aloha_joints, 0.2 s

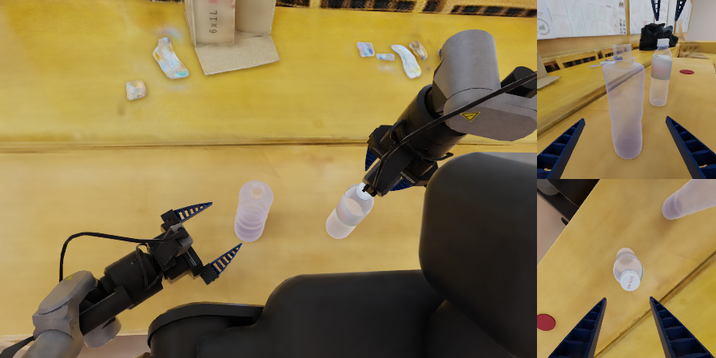R joints -91 -60 67 -115 83 -88 32, 328 -104 287, 0 5 -100, 70 71 4, 54. L joints 11 57 -29 -90 -8 -52 54, 283 189 149, 56 -83 -7, -83 -55 -3, 100. Camera 0 206 958, 43 -13 -89, -6 -99 12
[0.190, 0.994, -0.511, -1.564, -0.139, -0.915, 0.946, 0.99, -1.592, -1.052, 1.170, -2.005, 1.453, -1.533, 0.560, 0.54]

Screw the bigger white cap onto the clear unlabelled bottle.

[0.185, 0.938, -0.509, -1.513, -0.121, -0.979, 0.960, 1.00, -1.663, -1.021, 1.236, -1.982, 1.434, -1.538, 0.522, 0.53]
